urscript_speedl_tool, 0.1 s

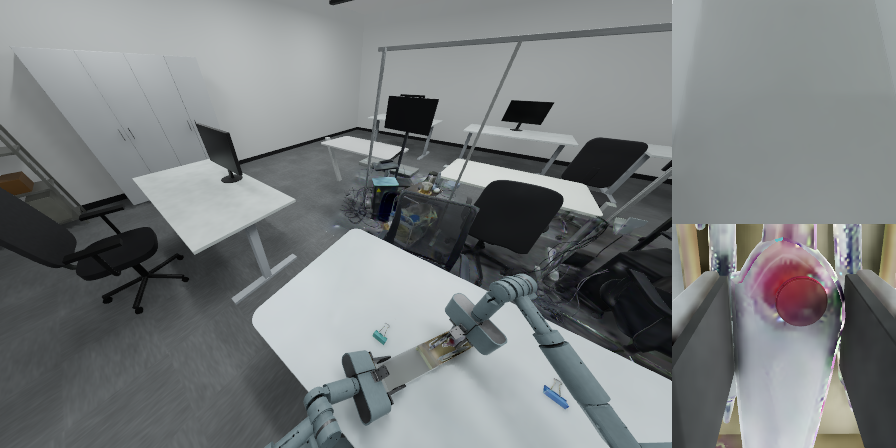R 425 736 270, 1 100 0, -36 0 93, 30. L 190 772 184, 78 55 29, 35 0 -94, 75. Base. Camera 797, 0 62 79, 100 0 0

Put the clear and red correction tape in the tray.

speedl(in_tool([0.000, 0.000, 0.000, 0.00, 0.00, 0.00]), a=5) # right
rq_move(182) # right
speedl(in_tool([0.000, 0.000, 0.000, 0.00, 0.00, 0.00]), a=5) # left
rq_move(158) # left
set_base([0.000, 0.000, 0.00])
